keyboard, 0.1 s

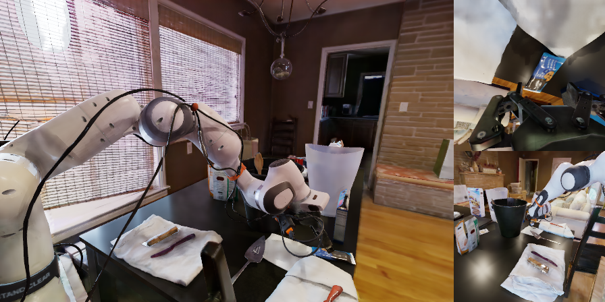R 348 480 685, 52 86 0, 0 0 100, 84. Camera 533, 0 22 98, 100 -1 0

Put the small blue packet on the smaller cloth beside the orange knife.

> d2 f6
